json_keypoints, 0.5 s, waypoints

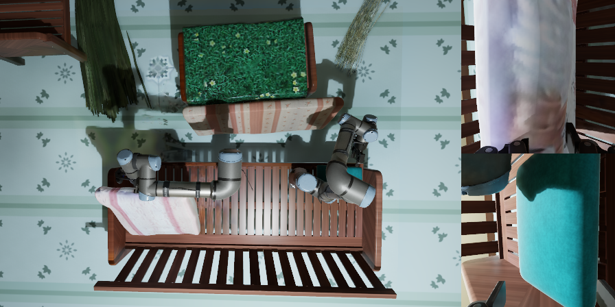R 123 -558 149, -84 6 -54, 53 -4 -84, 87. L -22 710 426, -64 -1 -77, 77 -2 -64, 38. Camera 219 167 1898, -2 4 -100, 0 -100 -4
{"right": {"points": [224.0, -565.0, 212.8, 94.2, -555.4, 193.9, 151.5, -559.9, 103.2]}, "left": {"points": [55.2, 710.8, 517.8, 0.8, 709.5, 406.9, -44.0, 710.4, 444.3]}}

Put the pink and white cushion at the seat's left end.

{"right": {"points": [221.9, -570.1, 230.9, 92.8, -558.9, 208.3, 152.7, -564.6, 119.2]}, "left": {"points": [95.0, 710.8, 489.0, 22.9, 709.4, 392.4, 5.4, 709.9, 408.3]}}
